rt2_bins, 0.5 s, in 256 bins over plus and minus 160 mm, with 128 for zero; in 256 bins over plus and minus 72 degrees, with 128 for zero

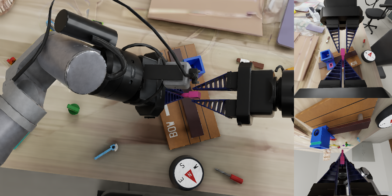R 266 47 153, 0 83 -56, -100 -1 -1, 23. L 266 79 136, 1 -80 -60, -100 -1 0, 7. Camera 126 220 847, 17 -10 -98, 9 -99 12

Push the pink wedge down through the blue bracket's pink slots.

0 129 126 128 135 128 129 255 128 128 128 128 128 128 255
